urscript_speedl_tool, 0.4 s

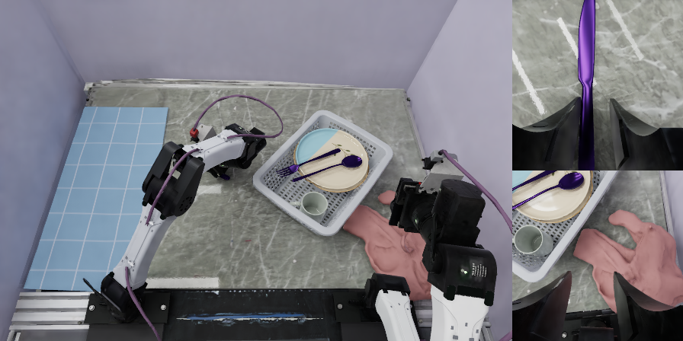R 328 681 330, 8 57 82, 99 1 -10, 46. L -134 942 593, -70 58 41, 47 -5 88, 31. Camera 961, 1 86 52, 100 -2 0

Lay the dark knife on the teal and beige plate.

speedl(in_tool([0.000, 0.000, 0.000, 0.00, 0.00, 0.00]), a=5) # right
rq_move(118) # right
speedl(in_tool([-0.004, 0.000, 0.003, 0.00, 0.00, 0.01]), a=5) # left
rq_move(255) # left
